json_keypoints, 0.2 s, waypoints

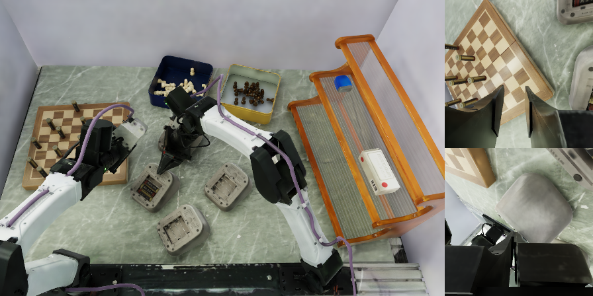R 292 115 81, -18 58 -79, -10 -81 -57, 0. L 326 242 119, 76 -12 -64, -48 -76 -43, 29. Camera -171 -6 968, 51 -5 -86, -2 -100 5
{"right": {"points": [313.4, 45.1, 176.4, 293.2, 122.9, 86.7, 291.1, 106.6, 75.3]}, "left": {"points": [235.6, 255.5, 196.6, 314.4, 222.8, 108.7, 338.1, 260.3, 129.7]}}

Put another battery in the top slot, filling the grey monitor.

{"right": {"points": [314.3, 31.9, 154.8, 294.4, 105.9, 61.9, 292.4, 89.2, 51.2]}, "left": {"points": [255.4, 278.5, 205.3, 358.7, 243.0, 149.6, 368.7, 290.8, 160.0]}}
